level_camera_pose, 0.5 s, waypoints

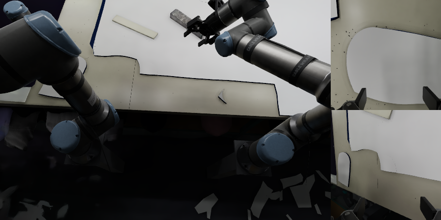R 129 684 623, -61 79 3, 79 61 -4, 88. L -548 850 629, 0 100 0, -9 0 -100, 87. Camera 955, 2 92 39, 100 -2 0
R532671406439579503579561496088 L363713407500600500491500400087

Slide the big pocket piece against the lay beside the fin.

R532671406438579503579562496088 L347716407500600500477500403087
